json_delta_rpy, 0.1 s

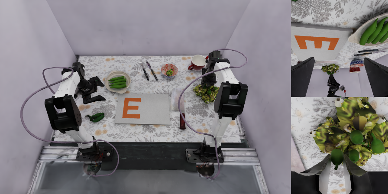R 412 -352 97, 31 -6 -95, -14 -99 2, 21. L 329 284 134, 13 -26 -96, 97 24 7, 93. Camera -198 2 934, 53 2 -85, 2 -100 -2

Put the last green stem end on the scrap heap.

{"right": {"position": {"x": 0.7, "y": -1.0, "z": -2.2}, "grip": 0.16}}
